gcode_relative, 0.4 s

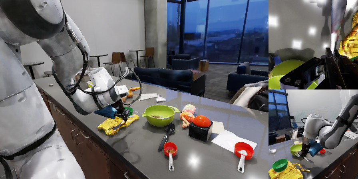R 438 247 108, 42 3 -90, -14 99 -3, 8. Camera -34 -334 537, 66 68 -32, 71 -71 -6

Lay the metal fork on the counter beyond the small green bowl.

G91 G1 X9.1 Y-0.7 Z-34.1 A0.1 B0.0 C0.2 S0.0
